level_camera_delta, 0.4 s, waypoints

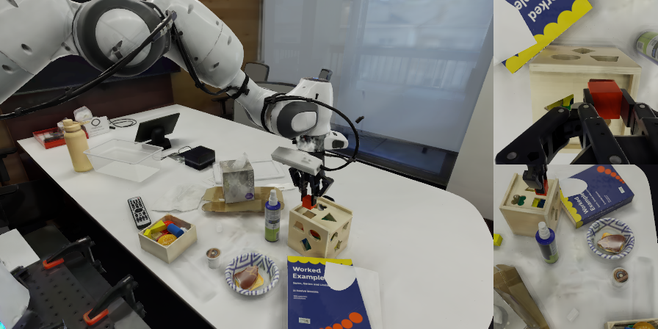R 176 471 716, 3 100 0, -70 2 71, 30. Camera 669, -1 44 90, 100 1 0

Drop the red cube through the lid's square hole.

R510522516500503503470
